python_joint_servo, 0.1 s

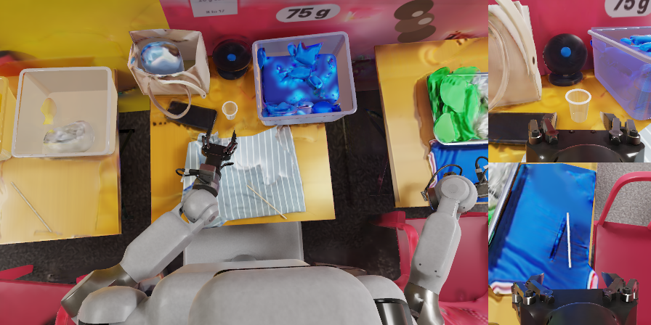R joints -81 61 63 93 89 -31 70, 235 -686 70, 7 -50 -86, -99 -15 0, 88. L joints 63 -62 18 -101 -30 8 -33, 477 44 102, 88 -23 -41, -26 -97 0, 67. Camera 150 -6 1231, 18 -1 -98, -5 -100 0
right.servo_j([-1.411, 1.071, 1.108, 1.615, 1.557, -0.540, 1.224])
right.gripper.move(0.088)
left.servo_j([1.103, -1.090, 0.312, -1.758, -0.525, 0.139, -0.571])
left.gripper.move(0.067)

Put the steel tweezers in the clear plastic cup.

right.servo_j([-1.400, 1.057, 1.099, 1.578, 1.551, -0.541, 1.206])
right.gripper.move(0.048)
left.servo_j([1.085, -1.106, 0.315, -1.726, -0.520, 0.127, -0.562])
left.gripper.move(0.054)
